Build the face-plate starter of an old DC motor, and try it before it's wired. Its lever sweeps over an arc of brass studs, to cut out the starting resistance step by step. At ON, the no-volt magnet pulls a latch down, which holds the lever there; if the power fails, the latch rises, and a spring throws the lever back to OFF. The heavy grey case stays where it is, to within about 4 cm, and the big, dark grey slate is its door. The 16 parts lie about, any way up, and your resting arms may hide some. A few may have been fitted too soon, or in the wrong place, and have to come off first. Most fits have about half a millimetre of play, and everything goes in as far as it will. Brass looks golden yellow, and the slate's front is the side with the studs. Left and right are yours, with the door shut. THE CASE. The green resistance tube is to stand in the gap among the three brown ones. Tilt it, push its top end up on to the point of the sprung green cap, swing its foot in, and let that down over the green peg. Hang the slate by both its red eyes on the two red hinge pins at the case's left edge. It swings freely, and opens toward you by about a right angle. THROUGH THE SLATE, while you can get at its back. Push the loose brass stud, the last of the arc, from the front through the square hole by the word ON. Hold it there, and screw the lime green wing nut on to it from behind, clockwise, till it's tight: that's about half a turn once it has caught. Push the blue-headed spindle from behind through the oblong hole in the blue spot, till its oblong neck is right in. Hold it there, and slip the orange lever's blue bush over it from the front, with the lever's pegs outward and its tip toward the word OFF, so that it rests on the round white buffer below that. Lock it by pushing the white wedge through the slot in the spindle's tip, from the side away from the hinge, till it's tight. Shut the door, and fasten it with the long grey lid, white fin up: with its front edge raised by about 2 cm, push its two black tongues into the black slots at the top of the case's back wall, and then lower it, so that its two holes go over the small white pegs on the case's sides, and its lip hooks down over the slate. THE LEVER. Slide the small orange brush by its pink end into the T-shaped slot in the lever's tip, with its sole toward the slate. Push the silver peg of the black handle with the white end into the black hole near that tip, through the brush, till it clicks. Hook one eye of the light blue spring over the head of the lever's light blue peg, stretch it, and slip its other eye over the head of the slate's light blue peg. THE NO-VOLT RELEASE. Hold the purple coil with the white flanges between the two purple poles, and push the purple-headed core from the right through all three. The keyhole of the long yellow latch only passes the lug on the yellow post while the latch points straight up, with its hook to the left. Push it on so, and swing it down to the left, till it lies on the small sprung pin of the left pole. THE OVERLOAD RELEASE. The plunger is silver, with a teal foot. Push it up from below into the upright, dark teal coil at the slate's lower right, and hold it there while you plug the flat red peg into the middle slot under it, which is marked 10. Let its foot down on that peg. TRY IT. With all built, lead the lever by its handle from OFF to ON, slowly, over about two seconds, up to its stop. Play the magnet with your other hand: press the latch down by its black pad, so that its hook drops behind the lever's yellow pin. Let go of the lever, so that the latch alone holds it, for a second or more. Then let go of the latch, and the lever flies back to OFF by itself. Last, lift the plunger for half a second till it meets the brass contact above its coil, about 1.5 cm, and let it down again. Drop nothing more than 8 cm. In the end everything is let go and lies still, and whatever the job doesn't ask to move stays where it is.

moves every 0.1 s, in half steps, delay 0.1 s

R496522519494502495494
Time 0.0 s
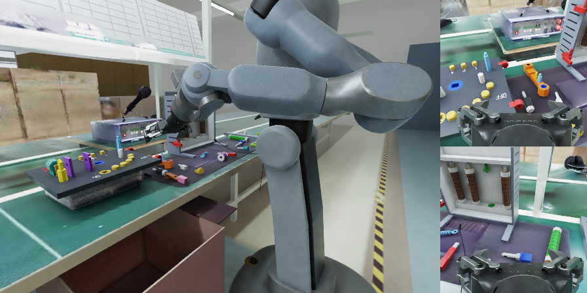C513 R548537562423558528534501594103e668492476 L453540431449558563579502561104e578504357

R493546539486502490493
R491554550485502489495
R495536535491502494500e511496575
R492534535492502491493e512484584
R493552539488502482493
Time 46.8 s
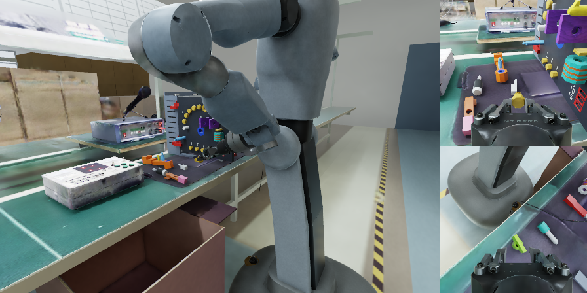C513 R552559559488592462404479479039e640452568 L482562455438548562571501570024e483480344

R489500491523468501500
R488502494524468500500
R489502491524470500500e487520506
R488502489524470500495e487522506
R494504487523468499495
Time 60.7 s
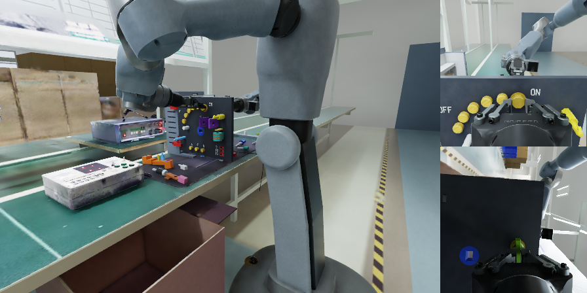C513 R491516490437500422502400498007e618480572 L485516483562524574577499436024e474473348

R500500500478500471494
R499500498478500471494
R499500498478500471494
R500500500476500473494
R500500500476500473494 L502498503
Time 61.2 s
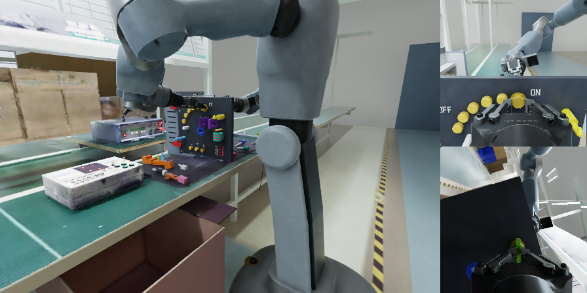C513 R491516490437500422475405520007e617479573 L486516483562524574577499436024e474473348

R498500501477500470494
R497500499477500470494
R498500501476500473494
R500500500476500473494
R498500501478500471494 L502500503
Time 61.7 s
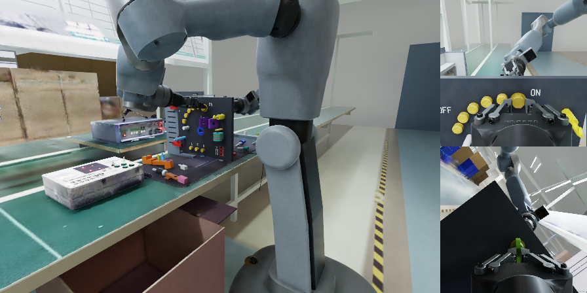C513 R491516490437499422451423540007e616477574 L486516483562524574577499436024e474473348

R497500499478500471494
R497500499478500471494
R497500499478500471494
R497500499478500471494
R497500499477502470494e508510494
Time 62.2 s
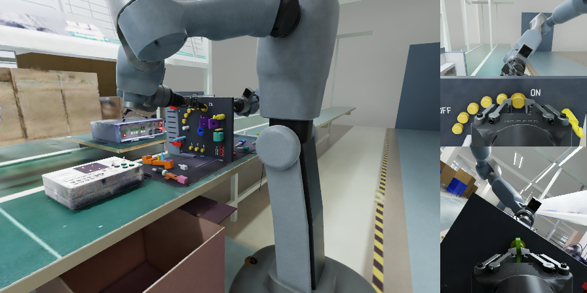C513 R491515490437499422433449554007e614475575 L486516484562524574577499436024e473473348

R497500499475502471494e512514492 L502500503
R498500501475502471494 L502498503
R498500501476500473494
R497500499478500471494
R497500499477500470494
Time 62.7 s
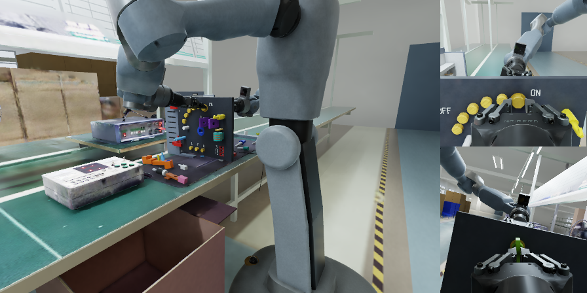C513 R491515490437499423424482563007e615476574 L486516484562524574577499436024e473473348

R497500499477500470494e510514493
R497500499476500473494e512516492
R497500499475502471494
R497500499475502471494
R497500499477500470494
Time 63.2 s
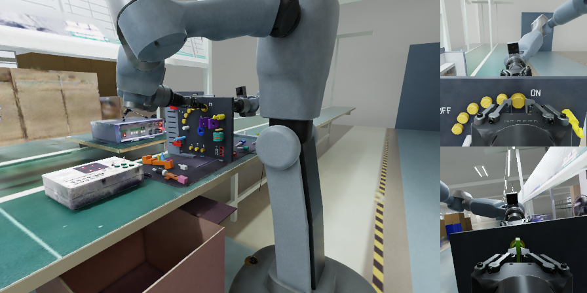C513 R491515491436499423424518562007e616477574 L486516484562524574577499436024e473473348

R497500499477500470494
R497500499476500473494
R500500500476502473494
R500502500477502470494
R499502498477500470494e508510494
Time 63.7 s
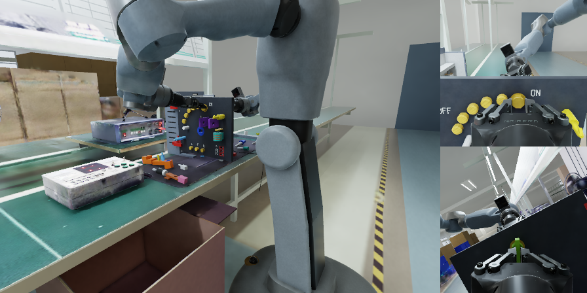C513 R490515491436499423433551555008e616477574 L486516484562524574577499436024e473473348

R499502498477500470493e507512493
R498502501486500483492
hold
hold
hold
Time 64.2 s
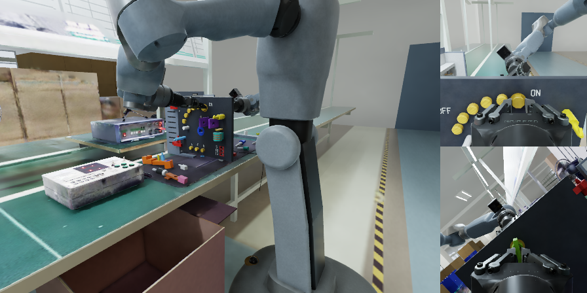C513 R490515491436499423442566547010e617478573 L486516484562524574577499436024e473473349

hold
R499502498499502498514 L501500502501500502514
R499502498499502498514 L501500502501500502512
R499500498500500500511 L501500502500500500510
R501494494 L497500502
R503494493 L495500503
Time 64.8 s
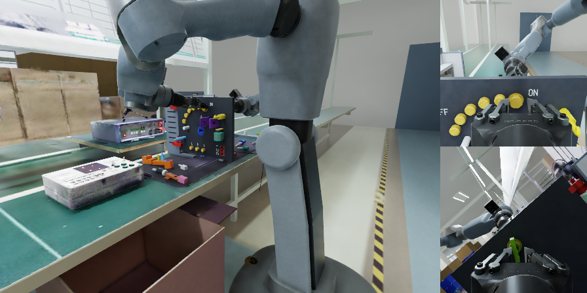C513 R490516492435500424444567548021e618478573 L487516484563524574576500435033e473473348

R502494492 L493500505
R502492492 L492500503
R520494515 L475494481
R541494538 L457488462
R533512562509500503500 L447502461493492505500
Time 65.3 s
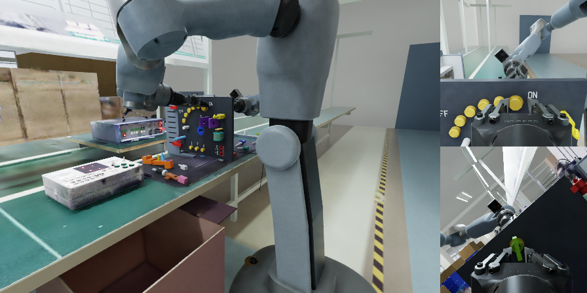C513 R493515493436499423442567546022e619477573 L486514481564522574575500434035e474471348

R517528571516498506500 L444516478486486505500
R507528570518498505500 L453516484485486503500
R507532573519498504505 L453520491485484506500
R508532572521496505505e506500498 L451524495482482505500
R506534576522496507500e503504498 L454524497480482506500
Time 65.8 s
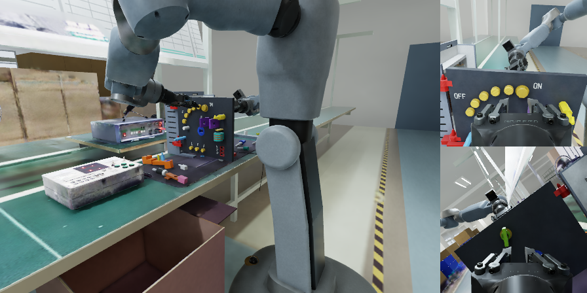C513 R498522508440507421438558552025e622473573 L477516477557531576581495442035e475465344

R503522554513498505500 L463518496486486505500
R508524548514498503500 L463516496486486505500
R517530554518494502500 L456524496482482505500
R520534568523496501500 L451524495480482506500
R512522550516498501500 L463518496487488506500
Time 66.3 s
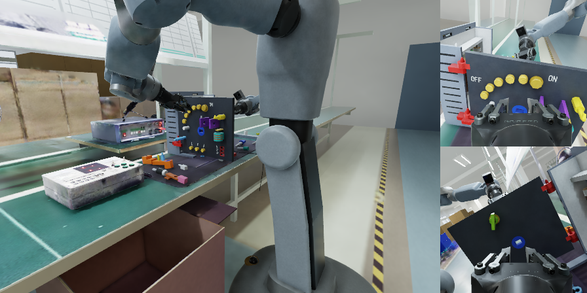C513 R501529521443517419433548557026e623472573 L470520477546542578588489453035e476461343

R519522545516498501505 L462516494487488506505
R530530550522494500505 L457524493482484505505
R534536564525494497500 L451522495480480506500
R521522544516496499500 L462516494486486505500
R522524543516498499500e509500496 L462516494487488506500
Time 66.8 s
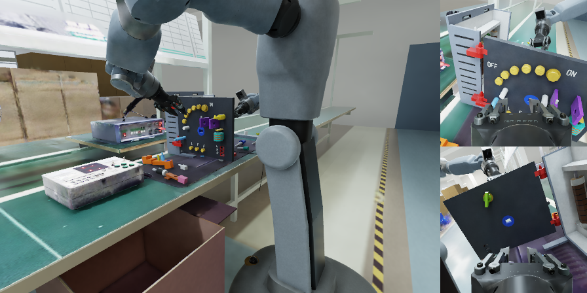C513 R508537533447531421431538561031e624470573 L464523478537553576593486465039e476460343

R531532549520494498500e512500496 L452522494483484507500
R535534561522494497500 L451520495480482506500
R521522544516496499500 L462514494486486505500
R522522546517498500506 L463514496487486506500
R531530552522494500506 L455522495483482507500
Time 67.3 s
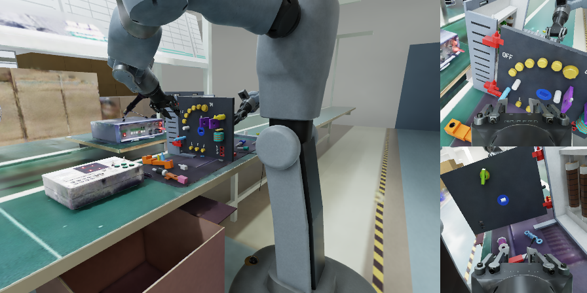C513 R514544543452544424428530563032e625469573 L457527478527563572596485477039e476461344

R538534562522494497500 L452520494482482505500
R522522543516496499500 L461514493486488505500
R525524543516496499500 L459514494487488506500
R532530551520494498500 L451520492483482507500
R538534562525494497500 L449520494482480505500
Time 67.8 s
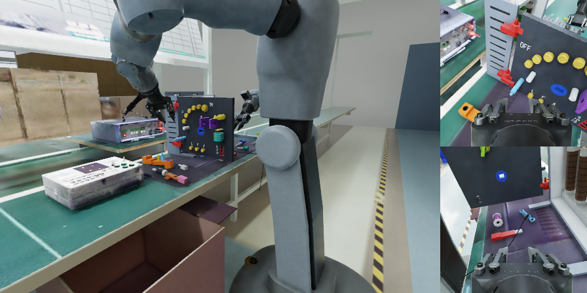C513 R522552555457557430425520563036e626467573 L451531477518573566598485490039e473463346

R524522542516496499500 L461512496488488504500
R523522540516496499506 L459514490486486507506
R532532551520494498506 L455520487483480507506
R536532560523494499500 L453522484480478506500e467410530
R525522543516498499500 L457514486483482507500e475430524
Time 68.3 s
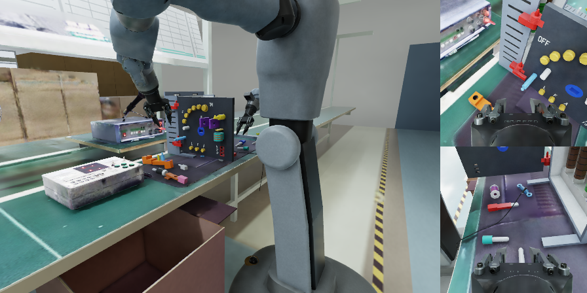C513 R529560566462570439421510561041e627466573 L447535478511580559599485502044e468455350

R524522542516496499500 L457516483482480505500e476430529
R532530551520494498500 L461518486483480504500
R536534560522494497500 L467522487483480504500
R527522542515496497500 L475516488488486504500
R510506518507500500500e507506495 L479520488485482503500
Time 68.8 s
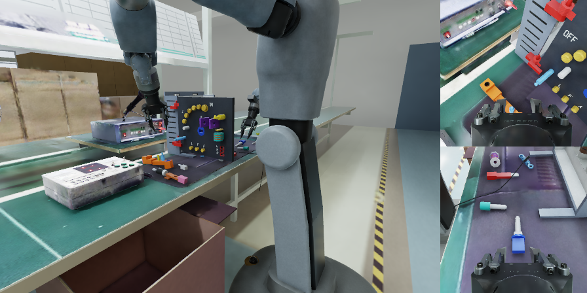C513 R536568578466580450418502558041e629465573 L442539477502587549597487519044e462440359

R502498506e507506495 L483532485481472501500e476464543
R504498502 L493538486478470500505
R502498503 L499540484480468499500
R503498505 L506542484481468496505
R503498505 L510540486481466496500e477470565
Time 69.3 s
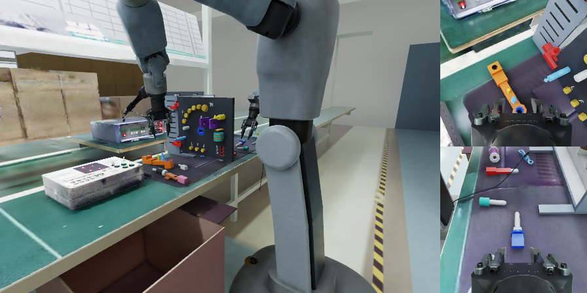C513 R537568579466581451419500558041e629465572 L444547475494594534589490544049e456434370

L510538486482466498500e477466572
L508538483482468498500
L506538484482470498500
L503532486484476499500
L497524492490480500500
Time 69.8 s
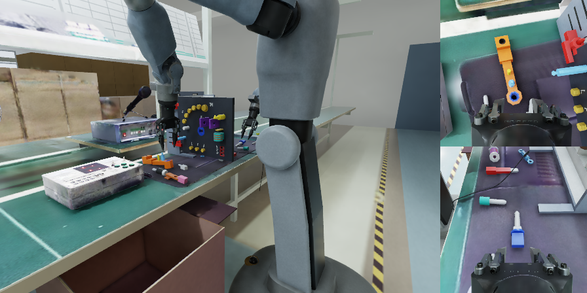C513 R537568579466581452419500558041e630465572 L450557472492598516572494569050e451429386

L489514495494488502500
L489512495494490502500
L488512496494488502500
L489512495494490502500
L489510495496490501500
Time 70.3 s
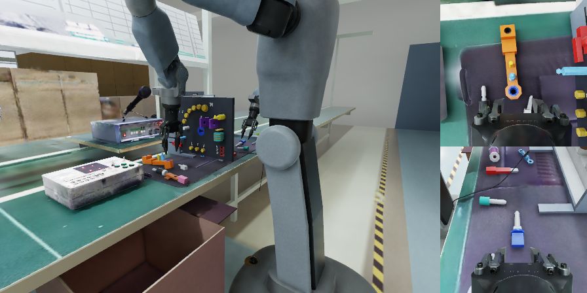C513 R537568579466581452419500558041e630465572 L453561471492599510564497577050e449430392

L489510495496490501500e496524498
L487510495494490502500e495528496
L489510495496490501500
L486506497498494501500
L484504499
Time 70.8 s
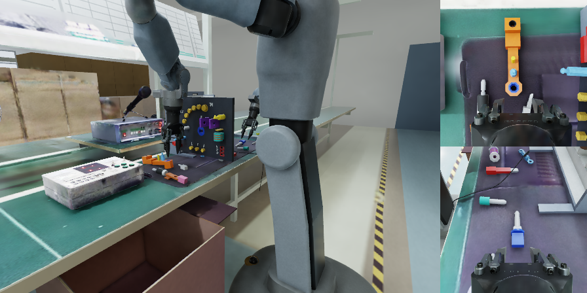C513 R537568579466581452419500558041e630465572 L454563471493600506558499581050e448434394

L484502499e500512493
L484500499e500512493
L482500495
L483500497
L486500497
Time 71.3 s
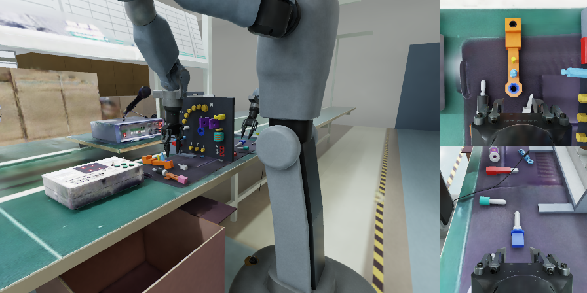C513 R537568579466581452419500558041e630465572 L453563471493600506558499582050e447435393

L492500498
L496500498
hold
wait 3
R486514483498500501500 L489524505
R473528465497498502500 L476546511
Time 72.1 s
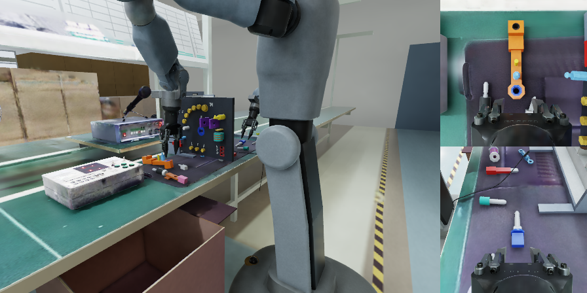C513 R537569579465581452419500558041e629466572 L452564471492600505558500582050e447436393

R473536458 L481548508
R483534468 L487540502498498501500e494544502
R494520485498500501460 L496524501501498502460e497536492
R499508491498500501460 L502510499502498499460
R501504497500502500471 L499500503500500500461
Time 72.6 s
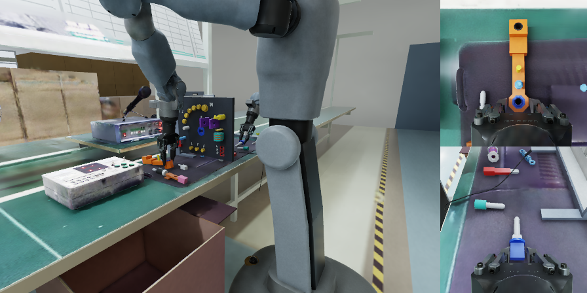C513 R532574573465579450418499557027e627469572 L448573472492600505557500582037e446443395

R501502497499502498477 L501500502500500500467
R503502498499500498477 L501500502500500500467
R502504499500500500477 L500498500500500500467
R499480498 L500476500
R501458497 L500454500
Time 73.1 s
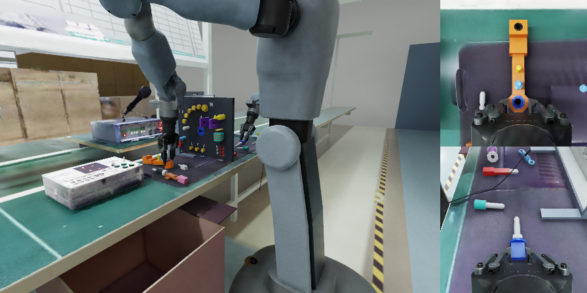C513 R533574573465579450418500558024e627468572 L449572472492600505557501582034e446443395

R497442499 L498442504
R496440501 L499442506e506498467
R496462501 L501466504e505510475
R496484501 L504492502
R498496497 L506502498
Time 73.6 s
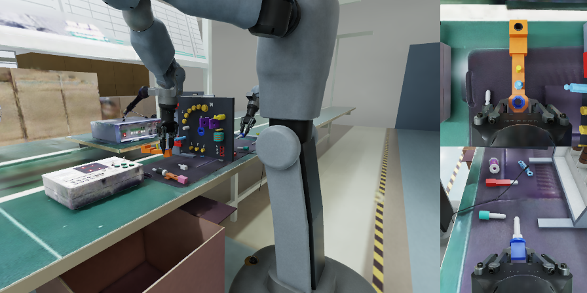C513 R533564573465579451418500558024e630464572 L448561473491599505557500582034e447441389

hold
hold
hold
R486490476 L506496501509502496490
R470482450498502501490 L508492502519502492490
R462476434495500503490 L509490499523502491490
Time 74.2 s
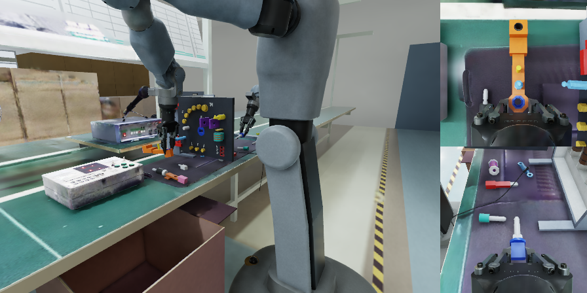C513 R531563570464579451419500559024e631464572 L449561473494599510558495581034e448441386

R477484455 L507492500515502494490
R478486457498500501490 L510492500514502493490
R468482447498502504490 L511490505520504491490
R463476433496500505490 L509490499523504491490
R479484456 L508494497514502495490
